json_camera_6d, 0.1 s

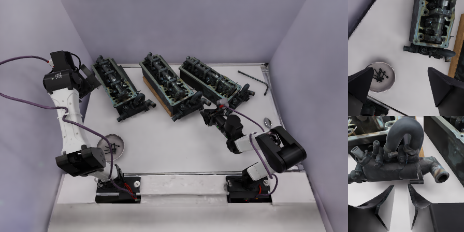R 154 -23 982, -54 -68 49, 83 -38 40, 21. L -365 -97 807, -26 -8 96, 75 -65 14, 86. Camera 963, -1 -49 -87
{"right": {"position": [0.154, -0.023, 0.982], "rotation": [0.081, -0.624, -0.777, 0.835, -0.384, 0.395], "gripper": 0.021}, "left": {"position": [-0.365, -0.097, 0.807], "rotation": [-0.614, -0.756, -0.228, 0.746, -0.650, 0.144], "gripper": 0.086}}

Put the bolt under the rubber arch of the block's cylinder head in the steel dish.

{"right": {"position": [0.151, -0.032, 0.984], "rotation": [0.097, -0.613, -0.784, 0.830, -0.385, 0.404], "gripper": 0.022}, "left": {"position": [-0.365, -0.097, 0.807], "rotation": [-0.613, -0.757, -0.228, 0.747, -0.648, 0.145], "gripper": 0.086}}
